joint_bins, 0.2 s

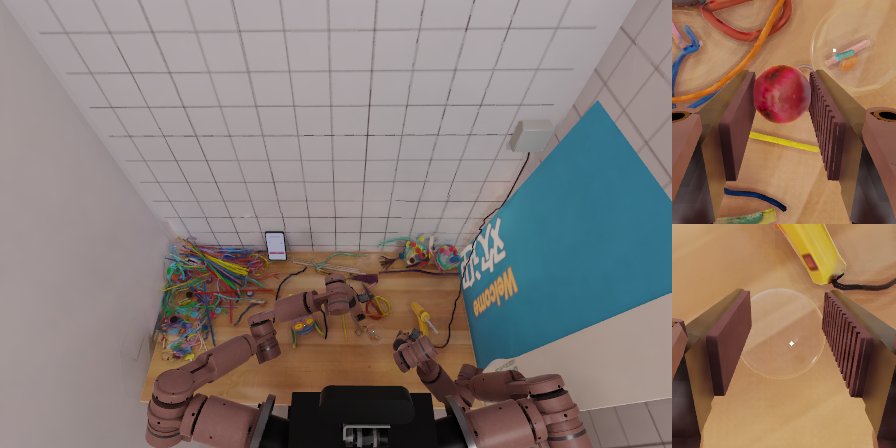R joints -75 113 50 -118 -44 127 60, 295 -204 93, 45 -27 -85, -53 -85 0, 37. L joints -140 -114 142 -77 -28 98 -14, 376 -20 134, 10 -26 -96, -92 -38 1, 27. Camera -102 39 1364, 57 2 -82, 1 -100 -2

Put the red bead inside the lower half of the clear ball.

128 128 128 128 128 128 128 122 131 116 139 133 133 126 120 65
